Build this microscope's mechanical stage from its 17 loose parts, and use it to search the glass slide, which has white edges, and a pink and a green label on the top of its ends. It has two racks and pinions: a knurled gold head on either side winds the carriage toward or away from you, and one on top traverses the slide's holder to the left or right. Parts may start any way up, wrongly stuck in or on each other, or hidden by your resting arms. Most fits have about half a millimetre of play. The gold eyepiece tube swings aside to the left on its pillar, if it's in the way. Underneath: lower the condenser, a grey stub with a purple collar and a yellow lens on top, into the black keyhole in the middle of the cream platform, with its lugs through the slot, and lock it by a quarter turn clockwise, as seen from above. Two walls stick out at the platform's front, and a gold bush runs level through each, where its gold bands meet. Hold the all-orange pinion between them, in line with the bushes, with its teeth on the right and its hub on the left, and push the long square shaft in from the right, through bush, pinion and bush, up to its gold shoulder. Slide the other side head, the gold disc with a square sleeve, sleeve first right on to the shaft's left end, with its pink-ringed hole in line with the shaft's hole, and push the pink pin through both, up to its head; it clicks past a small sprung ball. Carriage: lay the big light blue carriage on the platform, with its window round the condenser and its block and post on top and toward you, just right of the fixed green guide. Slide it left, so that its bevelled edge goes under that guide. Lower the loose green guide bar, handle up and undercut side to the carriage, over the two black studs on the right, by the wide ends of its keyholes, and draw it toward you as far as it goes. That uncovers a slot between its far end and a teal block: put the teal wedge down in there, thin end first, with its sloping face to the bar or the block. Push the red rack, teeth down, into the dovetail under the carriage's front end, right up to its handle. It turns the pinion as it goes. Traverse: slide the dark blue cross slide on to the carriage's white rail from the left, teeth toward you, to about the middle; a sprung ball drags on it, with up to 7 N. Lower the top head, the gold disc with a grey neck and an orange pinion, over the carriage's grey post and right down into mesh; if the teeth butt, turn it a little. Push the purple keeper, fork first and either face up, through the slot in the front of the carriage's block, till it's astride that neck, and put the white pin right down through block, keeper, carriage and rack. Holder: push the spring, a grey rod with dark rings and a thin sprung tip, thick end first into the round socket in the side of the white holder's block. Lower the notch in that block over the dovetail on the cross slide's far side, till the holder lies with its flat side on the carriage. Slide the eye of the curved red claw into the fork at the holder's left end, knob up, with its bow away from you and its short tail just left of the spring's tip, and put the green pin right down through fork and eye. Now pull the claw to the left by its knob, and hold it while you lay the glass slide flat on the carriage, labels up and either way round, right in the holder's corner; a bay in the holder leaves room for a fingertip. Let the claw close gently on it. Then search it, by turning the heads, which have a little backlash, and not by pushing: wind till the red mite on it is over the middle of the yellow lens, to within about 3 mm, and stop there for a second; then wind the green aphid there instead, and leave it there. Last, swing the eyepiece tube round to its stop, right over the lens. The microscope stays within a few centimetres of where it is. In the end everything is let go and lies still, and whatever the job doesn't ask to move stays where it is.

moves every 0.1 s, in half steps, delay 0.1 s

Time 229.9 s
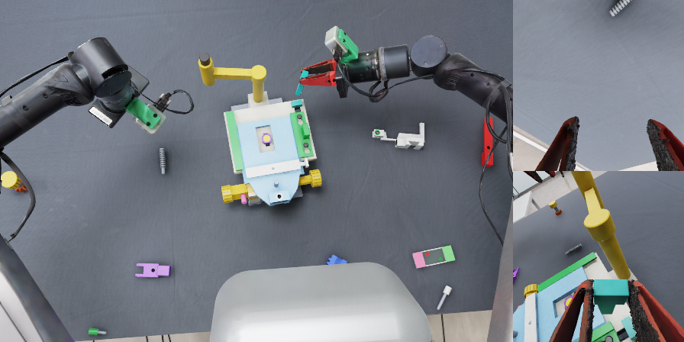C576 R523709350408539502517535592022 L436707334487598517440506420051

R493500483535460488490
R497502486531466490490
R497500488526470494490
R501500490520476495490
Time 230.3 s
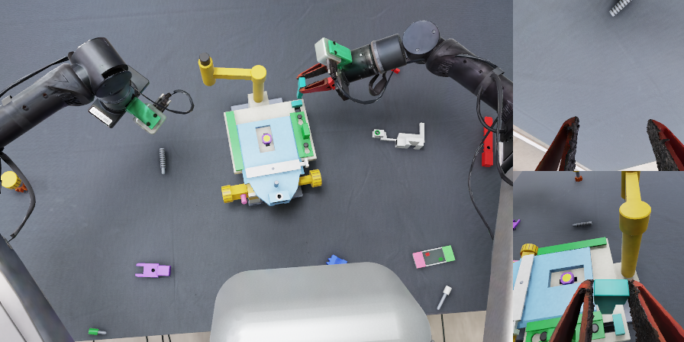C576 R522709346413547488492510599022 L436707334487598517440506420051

R500502494514482495490
R502502496508488497490
hold
hold
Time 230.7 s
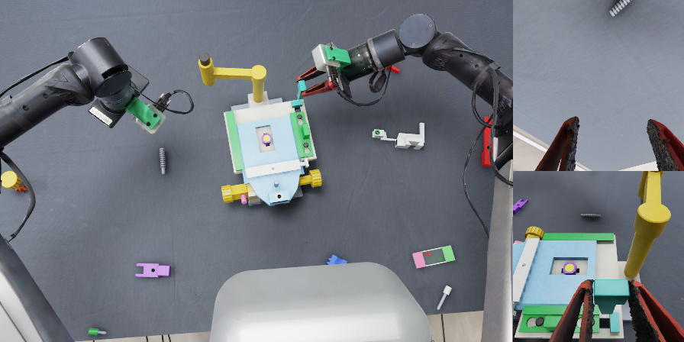C576 R522709345416551483481502598022 L436707334487598517440506420051

hold
hold
hold
hold
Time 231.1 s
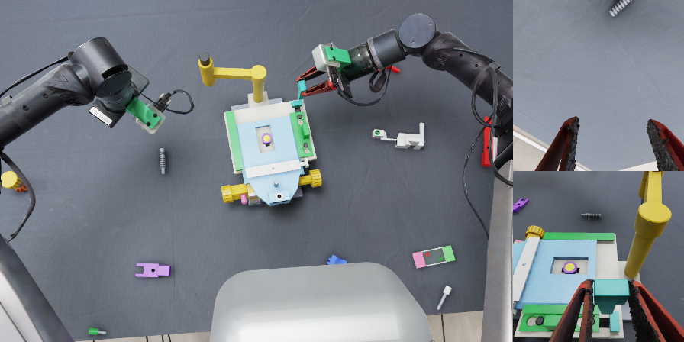C576 R522709345416551483481502598022 L436707334487598517440506420051

hold
R500528500
R500578500500502500490
R500600494
R497570488494502502490
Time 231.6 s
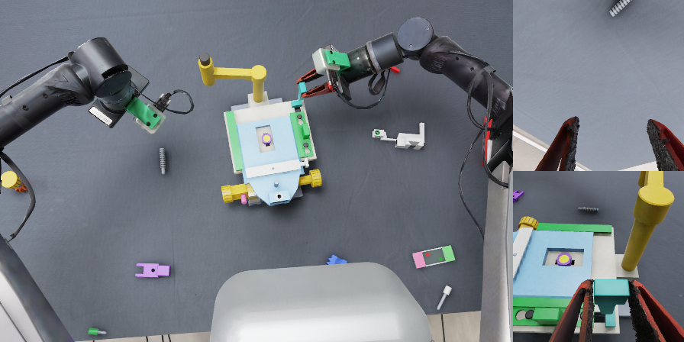C576 R523717346416551484481500598022 L436707334487598517440506420051

R496524496
R498496504
R498496502
hold
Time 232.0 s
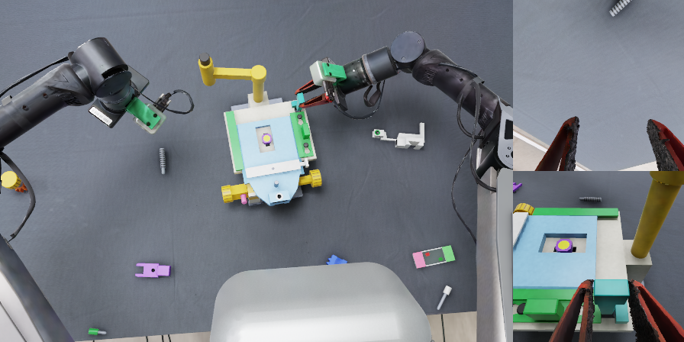C576 R523723345416551483482502598022 L436707334487598517440506420051

hold
R500500500
R500504502
R500506502
R500508500
R500508500
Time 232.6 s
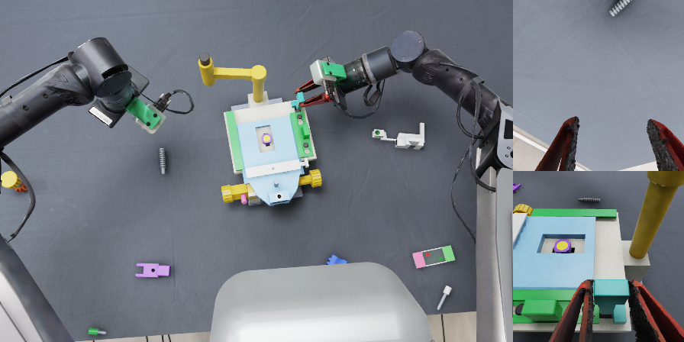C576 R523723345415551484482501598022 L436707334487598517440506420051

R500508500
R500512498
R500512498
R500512498
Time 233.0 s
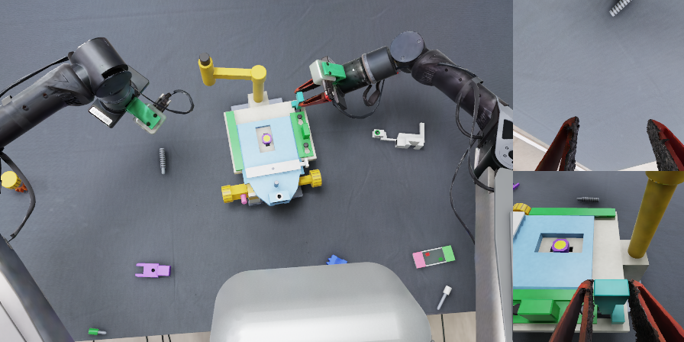C576 R523724346415550484482501598022 L436707334487598517440506420051

R500512498
R502514498
R502512498
R502510500
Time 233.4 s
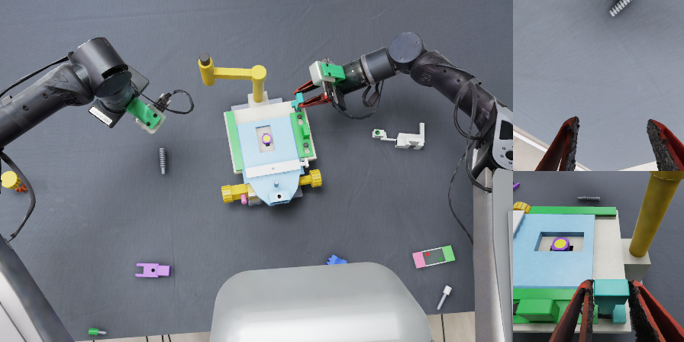C576 R522725346415550484482501598022 L436707334487598517440506420051

R502506500
R502506500
R502506500
R502506500
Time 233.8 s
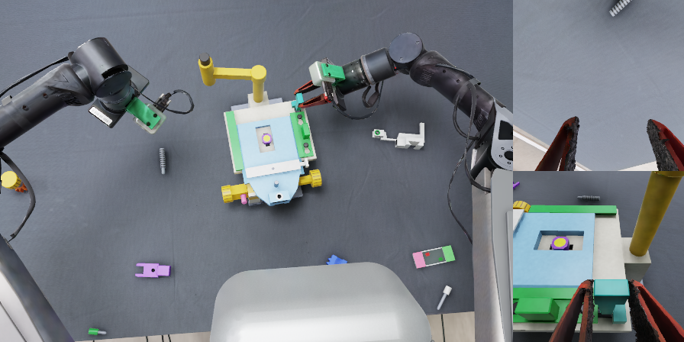C576 R523725346415550484482501598022 L436707334487598517440506420051

R502504498
hold
hold
R500506500500500500508
R500510500
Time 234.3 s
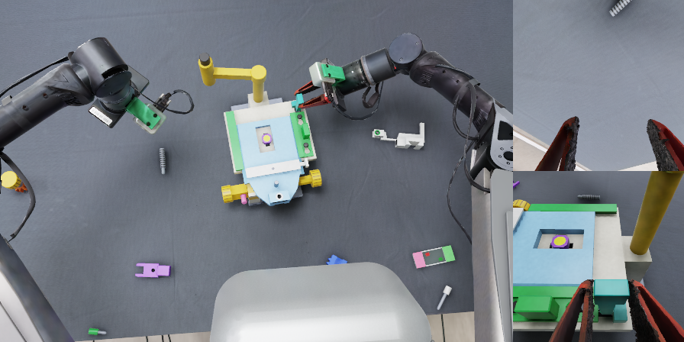C576 R523726345415550484482501598022 L436707334487598517440506420051

R502514500
R500512500
R498512500
R498514500
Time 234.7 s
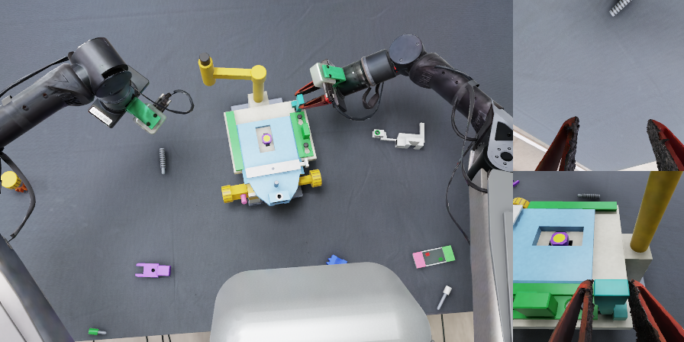C576 R523727346415550483482501598022 L436707334487598517440506420051

R496518500
R496520498
R496522498
R496524498
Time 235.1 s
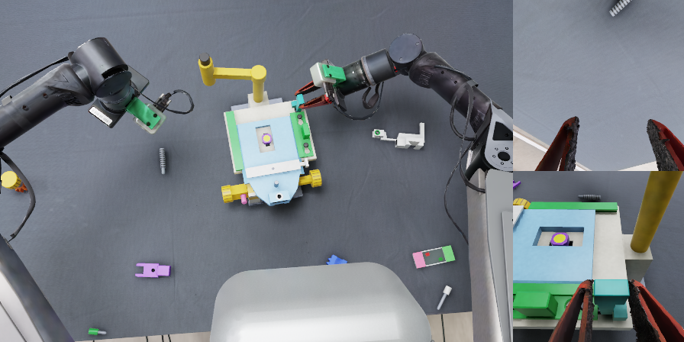C576 R523727346415549483481502598022 L436707334487598517440506420051

R496524498
R496526498
R496528498
R496530498
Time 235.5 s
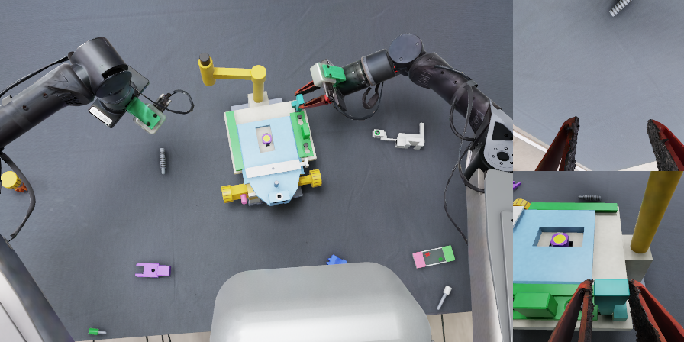C576 R523727346415549483481502598023 L436707334487598517440506420051

R498532498
R500534498
R500536498
R502538498
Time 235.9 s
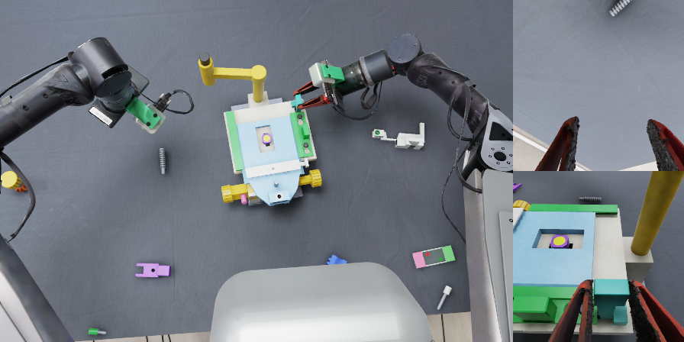C576 R522727346414548482480502598023 L436707334487598517440506420051

R504540500
R506540500502504494500
R506538500502504494500
R508538501502504494500
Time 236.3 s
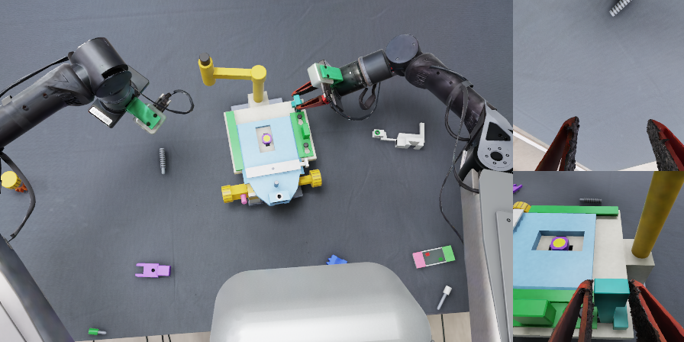C576 R521727345414548482480502598023 L436707334487598517440506420051

R508538499500504494500
R508536501500504494500
R510536501500504494500
R512536501500504494500
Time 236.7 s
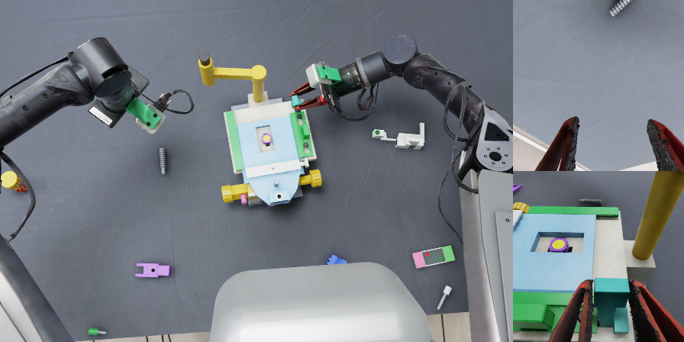C576 R520727345414547482480502598023 L436707334487598517440506420051

R514534501502504494500
R516534501502504494500
R516532501502504494500
R518532501501502492500
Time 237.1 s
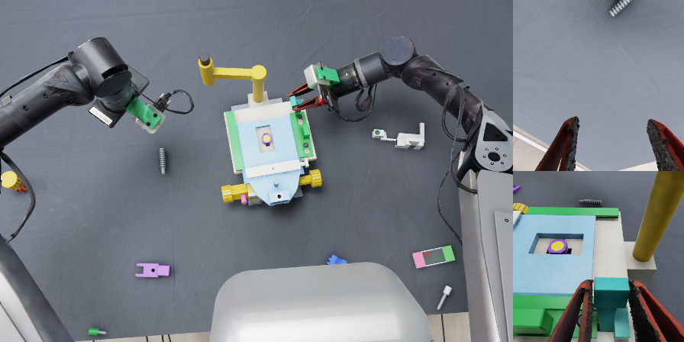C576 R519728345414547482480501598023 L436707334487598517440506420051

R520532501501502492500
R520530501501502492500
R522530504502504494500
R522530504500504494500
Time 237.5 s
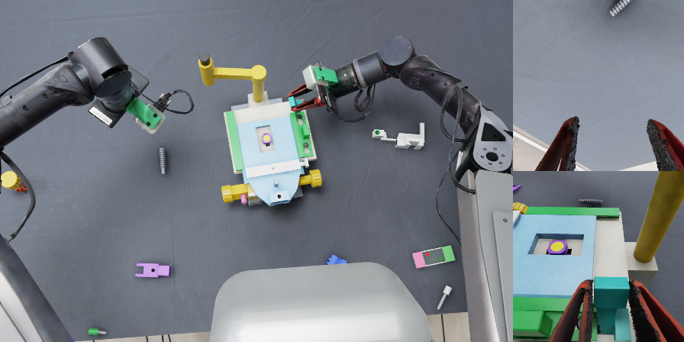C576 R519728345414547482480501598022 L436707334487598517440506420051

R522528504500504494500
R524528504500504494500
R524528504500504494500
R516518503500502494505
R510508503500502496500
R504498502500500498500
R502494502
R502496502
